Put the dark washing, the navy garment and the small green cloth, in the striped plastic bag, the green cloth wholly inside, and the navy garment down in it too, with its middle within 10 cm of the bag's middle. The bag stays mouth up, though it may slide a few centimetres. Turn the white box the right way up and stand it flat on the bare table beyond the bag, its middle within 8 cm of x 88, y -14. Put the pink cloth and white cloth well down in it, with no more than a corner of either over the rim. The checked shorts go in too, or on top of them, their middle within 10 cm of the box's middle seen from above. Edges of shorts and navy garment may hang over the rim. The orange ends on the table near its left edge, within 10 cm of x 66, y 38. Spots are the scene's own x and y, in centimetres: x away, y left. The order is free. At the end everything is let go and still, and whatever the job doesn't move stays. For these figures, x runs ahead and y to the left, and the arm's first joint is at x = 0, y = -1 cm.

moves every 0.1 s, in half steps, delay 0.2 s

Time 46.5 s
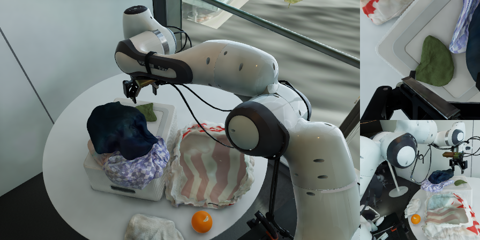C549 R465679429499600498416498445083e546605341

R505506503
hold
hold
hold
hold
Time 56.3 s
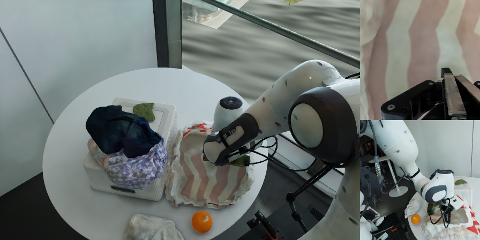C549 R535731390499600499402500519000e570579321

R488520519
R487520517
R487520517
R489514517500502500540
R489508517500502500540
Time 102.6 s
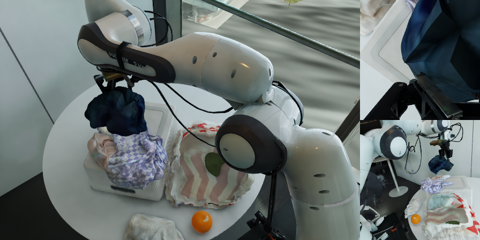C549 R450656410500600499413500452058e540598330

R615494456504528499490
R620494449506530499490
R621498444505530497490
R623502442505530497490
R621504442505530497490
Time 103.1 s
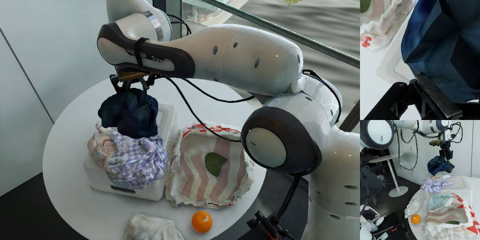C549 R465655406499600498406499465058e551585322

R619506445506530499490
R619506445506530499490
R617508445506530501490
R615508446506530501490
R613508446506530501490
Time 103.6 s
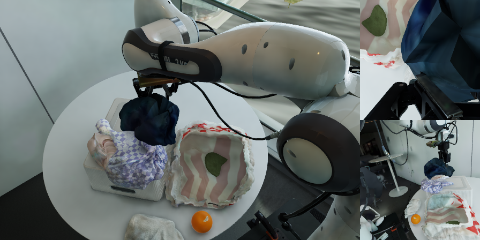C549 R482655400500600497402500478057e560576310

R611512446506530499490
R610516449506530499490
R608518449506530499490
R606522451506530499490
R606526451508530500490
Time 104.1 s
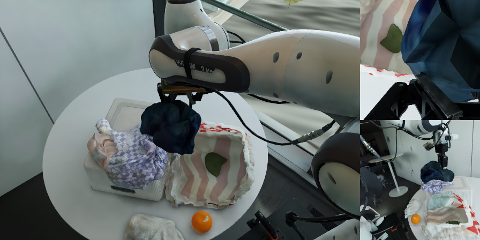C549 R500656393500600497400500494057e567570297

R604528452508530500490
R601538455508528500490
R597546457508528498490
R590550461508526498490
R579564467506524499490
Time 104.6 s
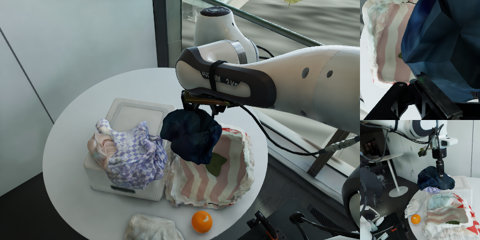C549 R518661387500600497400500509057e572568285

R568574474506520499490
R555574480506518499490
R542582487506514499490
R533588493506512499490
R524576497506510499490
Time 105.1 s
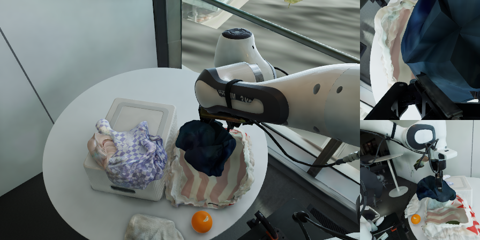C549 R530672384499600497402500520057e574568280

R517584503506510499490
R512592510504508497490
R510578510504506497490
R510586510504506497490
R509590514504504497490
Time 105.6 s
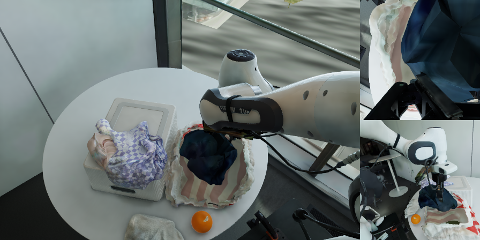C549 R533686384499600498403499524057e574568284

R508578511503504495490
R510584510503504495490
R509590512505504495490
R508576511505502495490
R508578509505502495490
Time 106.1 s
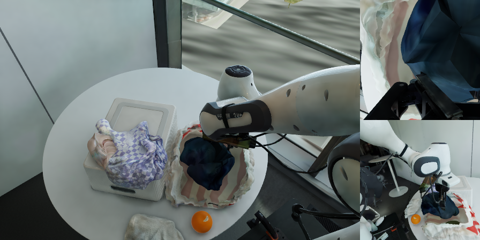C549 R534700386498600498404499527057e572569294

R506574507
R506568507
R505558505
R505550503
R503540504
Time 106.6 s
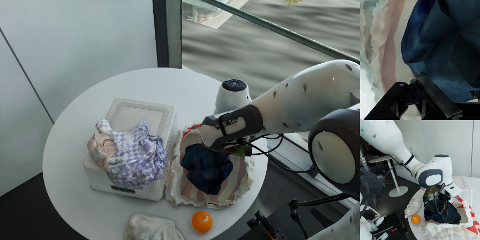C549 R534713388499600498404500528057e570572305

R503534505
R503528505
R503526505504502497490
R501524506
R501524506
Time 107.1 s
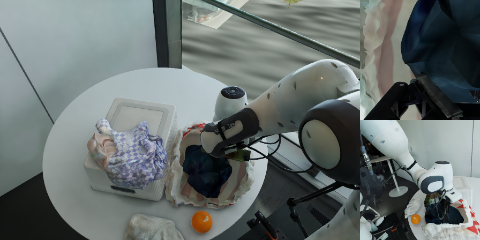C549 R535720388499600498404500528056e569574311

R499522504
R499516504504500499527
R498510502504500499527
R500506502504500499527
R500502500504500499519
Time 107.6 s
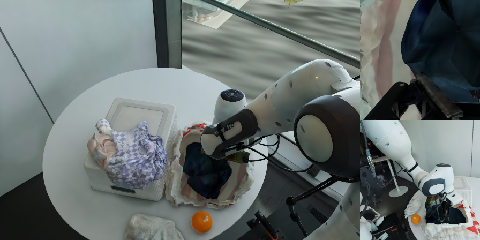C549 R535723389500600498404500529060e569575314

R500502500504500499510
hold
R499502496
R499502494
R499502494
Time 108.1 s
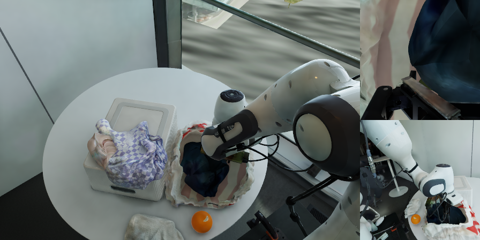C549 R535723390500600500404500529083e569576314

R499500494
hold
hold
hold
hold
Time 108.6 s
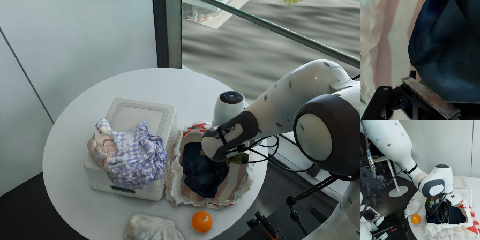C549 R535724389500600500404500529083e569576314

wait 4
R502484500
R502472500
R502460500
R501452496
R502462491496500499460
R502474489496500499460
R500486490496500501460
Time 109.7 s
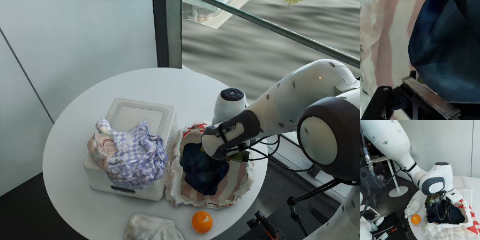C549 R535720390500600502404500529082e569574312

R500494490496500501465
R500496488494500501474
R500496490494500501478
R498494492496498501479
R499494496498498500480
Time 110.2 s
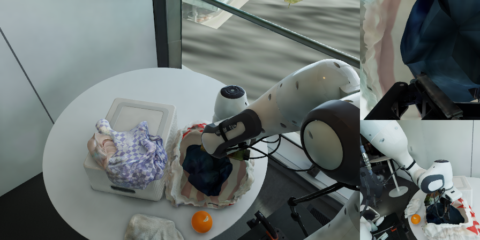C549 R535718390500600501404500529056e570574310

R500496500498498500480
hold
hold
hold
hold
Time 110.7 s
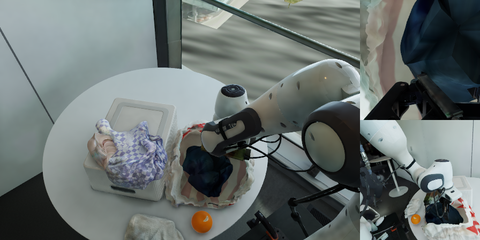C549 R535717389500600500404500529055e570573309

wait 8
R494520501504500509490
R490536502506500517490
R489550504509500525514
R492556502509500525500
R494552501508500521500
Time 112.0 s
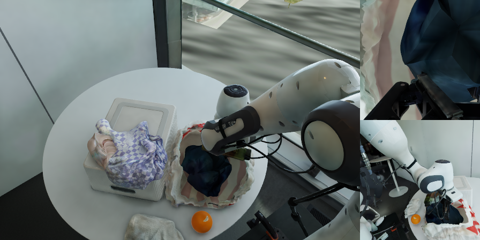C549 R534719390494600501404494529055e570574311

R496538501507500513492
R496528501508500511495
R496524501508500509500
R496522499508500511505
R498524498506500509500
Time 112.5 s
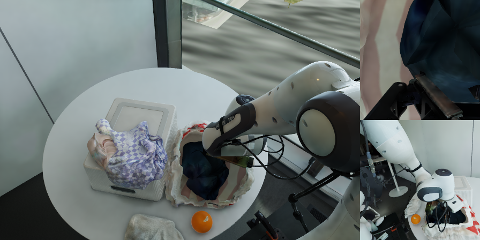C549 R533726390484599503405484528061e571576316

R498526498506500509500
R500524498506502509500
R502520498505502505500
R504518497
R505516497
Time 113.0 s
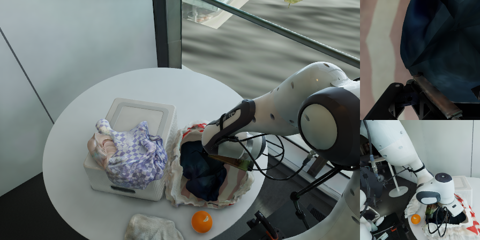C549 R531728390477597505407476528064e573578319

R505516497
R505514497
R507514494
R507512494
R507510494
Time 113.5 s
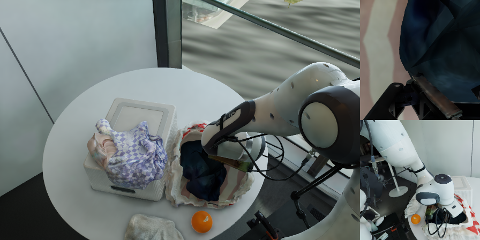C549 R531729391477597506407476528064e573578320

R507508494
R507508494
R507508494
R507512494
R505520497
R504528497
R502534498
R501534496
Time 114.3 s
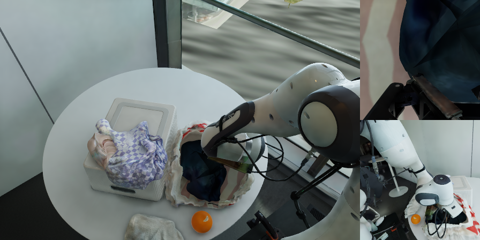C549 R531729391477597507407476528064e573579321

R501532496
R501532496
R501532496
R499530496498498500506
R495530497498498500506
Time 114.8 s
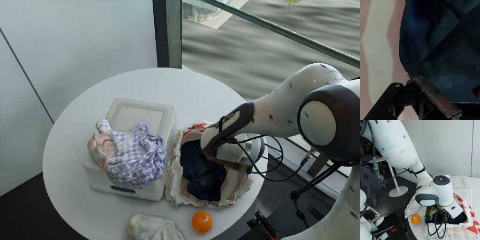C549 R531730391477597508407475528064e573579321

R493530497498500498511
R487528497496500499506
R485526497496500499511
R481524496496500499507
R476524495496500501511
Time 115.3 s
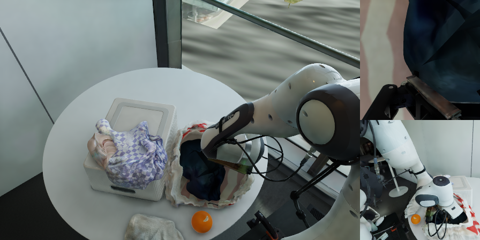C549 R531731392477597509407475528077e573580323

R477518499496500501506
R479514498
R482508504
R487506505
R489508504
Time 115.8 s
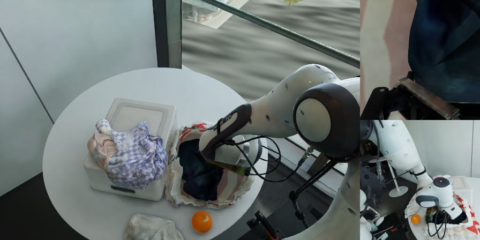C549 R530733391476597508407475527089e573581324

R500500500500500500500
hold
hold
hold
hold
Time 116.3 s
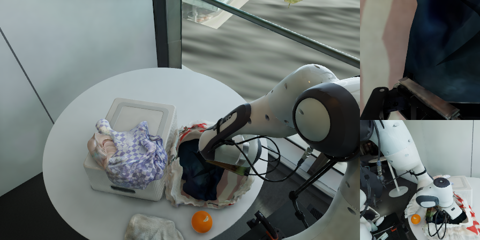C549 R529733391476597507407475527089e573581325

hold
hold
hold
hold
hold
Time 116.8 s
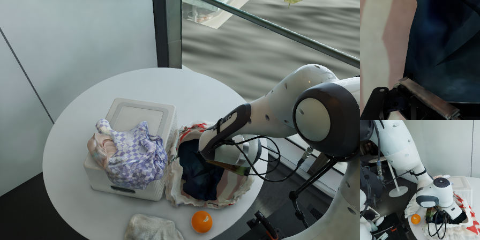C549 R529733391476597507407475527089e572581324

hold
R508490498495500487500
R515480495493500475500
R521470492488502464500
R522460487488502460500
R524450489487504456500
R527444492487506456500
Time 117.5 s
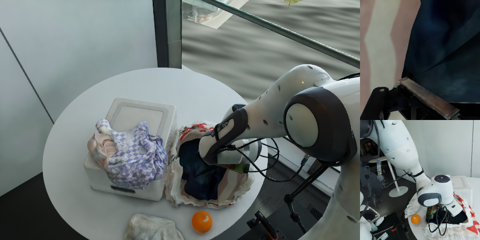C549 R532733390487599505404486526088e568580322

R528440498489506455500
R529440500489506455500
R521450504493506467500
R514460507498504478500
R510470508500504488500
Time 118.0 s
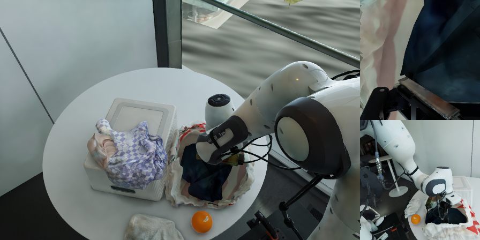C549 R536728388512599496404513526088e563578317

R509474506500504492500
R509476506500504492500
R506476507503504493500
R501478506503502495500
R498482502
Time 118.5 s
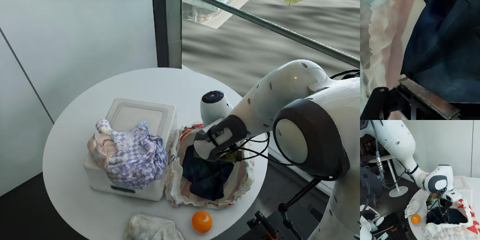C549 R537726388518598494405519526088e562578316

R500488498
R502494498
hold
R504504497
R501504496
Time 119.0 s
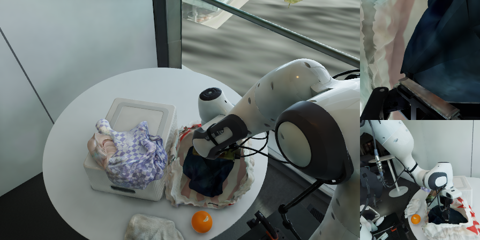C549 R537723389519598495406520528088e562577315

R501504496
R501504496
hold
hold
hold
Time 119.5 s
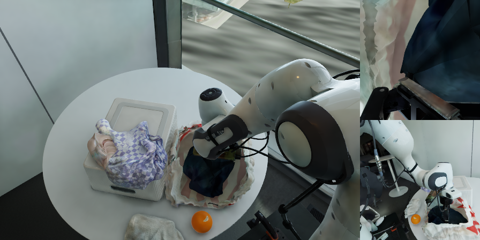C549 R538723389520598495406520528088e562577314

hold
hold
R498500502
R498500502
hold
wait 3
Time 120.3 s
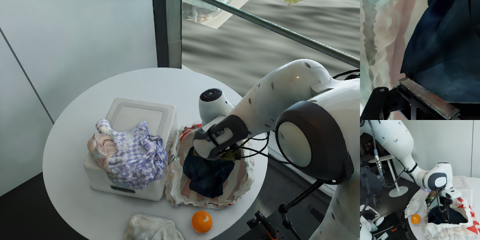C549 R537723388519598495406520527088e562577314

R500500502500500500460
R500500502500500500460
R500500500498500500460
R500500500498500500460
R500500500498500500460
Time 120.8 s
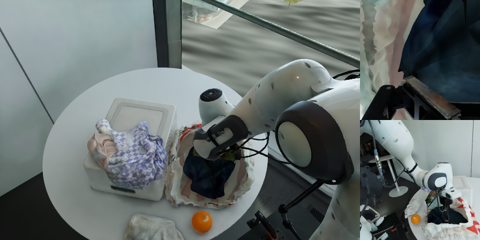C549 R537723389519598495406520527078e562577314

R500500500498500500460
R500500500498500500460
hold
hold
hold
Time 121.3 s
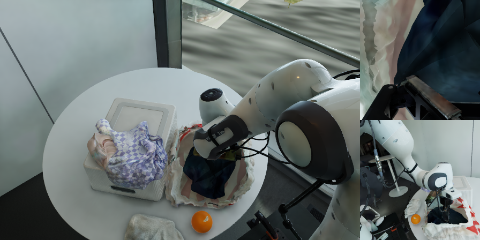C549 R538723389519598495406520527075e562577314

hold
hold
hold
hold
hold
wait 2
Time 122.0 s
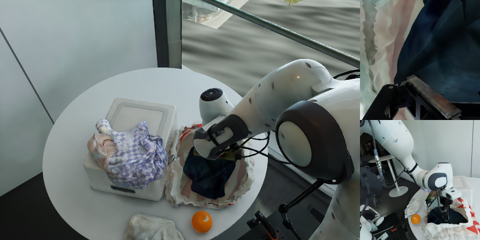C549 R538723388519598495406520527075e562577315

hold
hold
R498494502504500509490
R498488502506500521490
R498480502511500532514
R502472498514500538514
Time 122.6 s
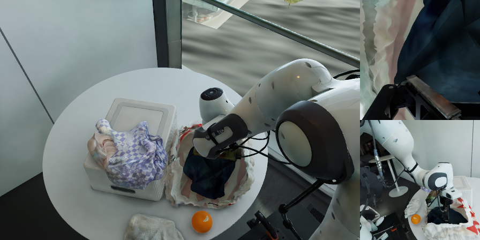C549 R537723389517598494406518528075e563577314

R507476493514500528514
R508480488511500516508
R504486489507500507500
R500492490507500505500
R499494494507500503500
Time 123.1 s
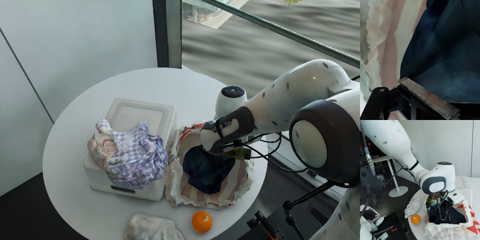C549 R537720390501600498404502528088e567575311

R501496496507500503500
R503496495
R503496495
R502496498
hold
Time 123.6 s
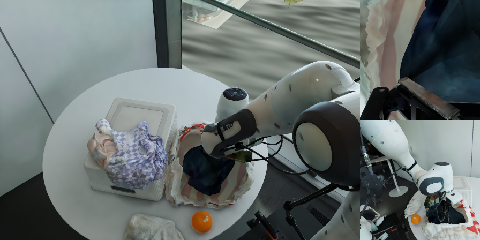C549 R537720389500600500404500528088e567574310

hold
hold
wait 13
R498520502
R498538502
R499556504
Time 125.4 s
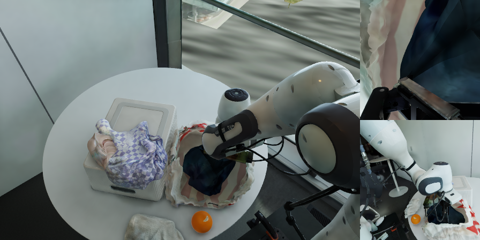C549 R537720388499600501404499528088e567574309

R499564504
R499558504
R498540511500484500500
R499520515500470500500
R500508518500458500500
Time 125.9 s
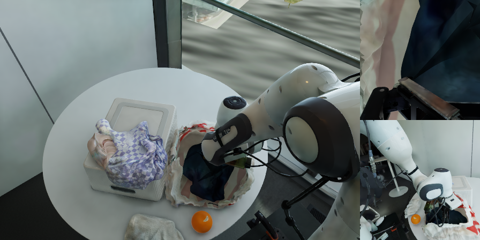C549 R537728388500600501404499528088e565576315

R500502520500452500500
R502502518500450500500
R501502516500448498500
R501504514500446498500
R501504514499446496500
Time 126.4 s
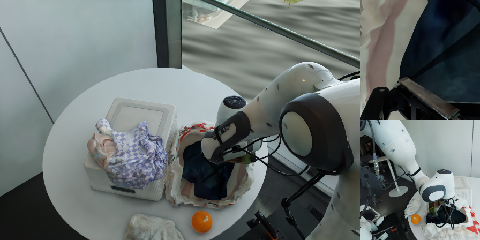C549 R537729391499600501400498503088e565578318

R499504515497446496500
R499504515497446496500
R499502515497446496500
R499502513497446496500
R502502508497460496500
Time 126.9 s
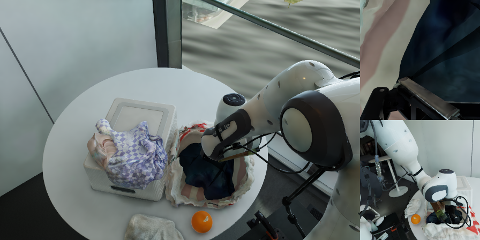C549 R536729394498600502404499471088e566579320

R503504504497476496500
R504504499497488496500
R504504497497492496500
R504502497497494496500
R504502497497496496500
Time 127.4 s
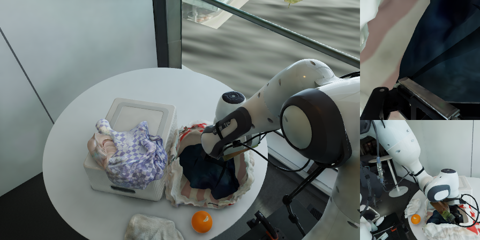C549 R536729396498600502411499454088e567580322

R504502497
R504500499
hold
hold
hold
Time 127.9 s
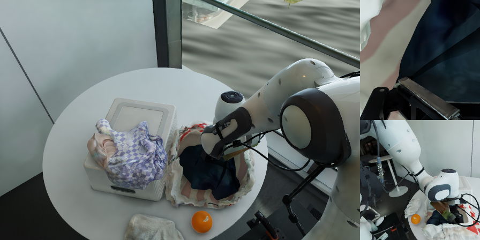C549 R536730396499600501412500452088e567580322

hold
hold
R493484487500490500500
R487466476502478500500
R484456473504464497500
R486448472505456497500
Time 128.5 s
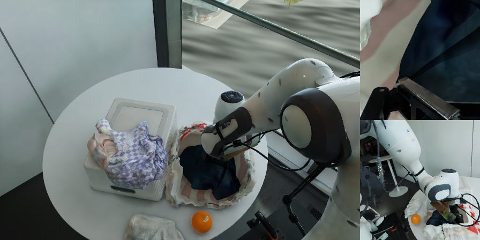C549 R535729395499600500414500449088e567579321

R491450475509452496500
R496456478509448496500
R499462484511448494500
R498468488513448493500
R496472493517448492500
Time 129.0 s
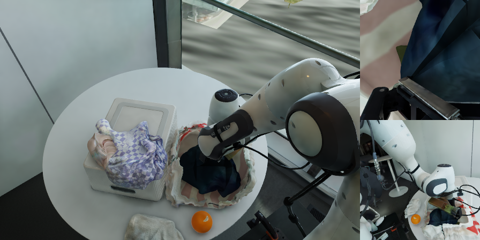C549 R532724393501600503430503429088e567577317

R495476495519450494500
R491480498523452493500
R491482498527452492500
R490484500532456489500
R492486502536462488500
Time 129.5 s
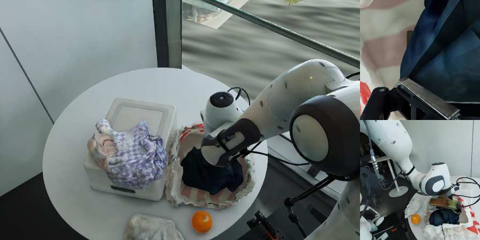C549 R531722395505599513456514411088e567576315

R491488504541472490500
R488490502537480492500
R488492500530486498500
R485496507535492499500
R485498517538494498500
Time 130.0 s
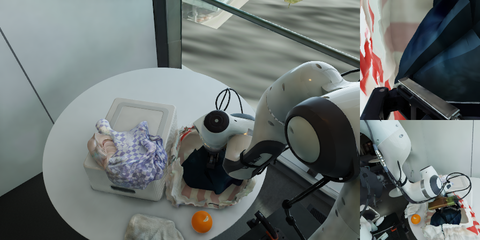C549 R532721397510593536480538410088e566576314

R487504525546498497500
R487508527546500497500
R484510520535500499500
R482512512531500500500
R486512509528500498500
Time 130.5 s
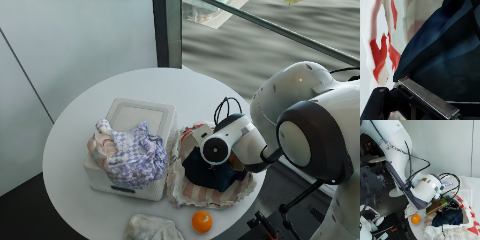C549 R533720402513579560486561422088e562577314

R489512504528500498500
R490514500530500496500
R493516497534500495500
R494516491528500496500
R494518483516500499500
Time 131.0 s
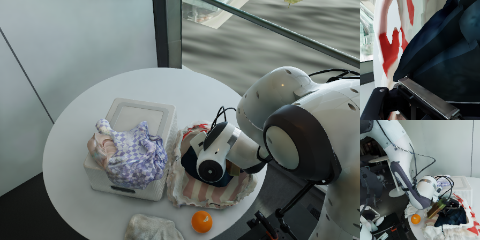C549 R532720408516561577488579440088e557579316

R496516478
R499510478
R501508477
R501508477
R501508477
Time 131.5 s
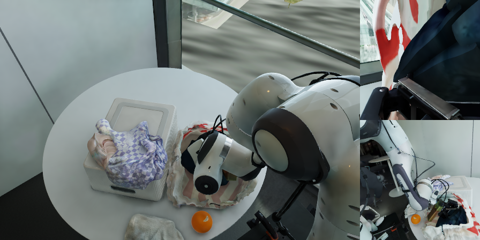C549 R531722409517555582489584447088e554581318

R502506481
R503502487
R505500493
R505498497
R504498499
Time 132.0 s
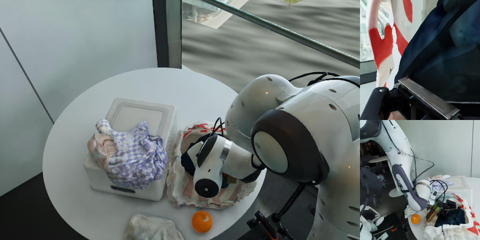C549 R531723406516555582489583446088e553581317

R504496499
hold
hold
hold
hold
